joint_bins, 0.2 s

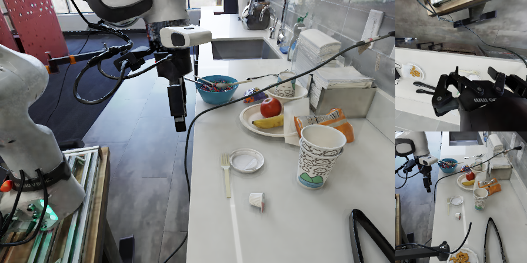R joints -9 -33 5 -158 -10 128 11, 356 -64 152, 3 -18 -98, 20 97 -17, 89. Camera 292 -540 446, 17 82 -55, 97 -23 -4

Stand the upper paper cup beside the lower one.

127 138 126 138 129 127 127 140
